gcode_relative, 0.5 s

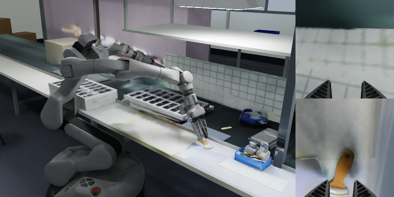R 742 -81 36, 44 -26 -86, 51 86 0, 34. L 298 560 228, 67 58 -46, -72 67 -20, 43. Camera 974 -1606 810, -32 88 -34, 94 34 0

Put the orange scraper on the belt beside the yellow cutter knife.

T1 G91 G1 X-0.7 Y-0.8 Z-5.3 A0.0 B0.0 C0.0 S34.9
T2 G91 G1 X0.0 Y0.0 Z0.0 A0.0 B0.0 C0.0 S43.2
